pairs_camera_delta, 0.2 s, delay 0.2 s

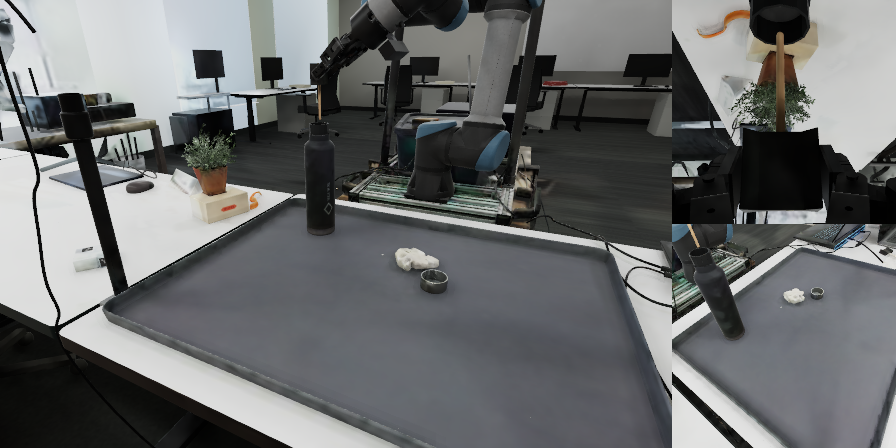R -24 -327 797, -70 43 57, -44 37 -82, 39. Camera 398, -1 -92 -40

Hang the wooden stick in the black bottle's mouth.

position x=-4 y=+64 z=+30 rotation rx=+0.2 ry=+0.1 rz=-0.2 grip=-39
